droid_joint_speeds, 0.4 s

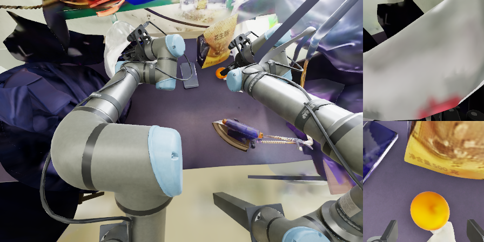R joints -78 -123 -93 -36 99 -21, 733 -246 76, 30 21 -93, 57 -82 0, 88. L joints -99 -137 -76 -30 142 -49, 804 251 137, 42 74 -53, 82 -56 -13, 23. Camera 255 68 745, 31 -7 -95, -10 -99 4

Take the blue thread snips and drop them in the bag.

[0.00, 0.00, 0.00, 0.00, 0.00, 0.00, 0.00, 0.00, 0.00, 0.00, -0.01, 0.00, -0.01, 1.00]
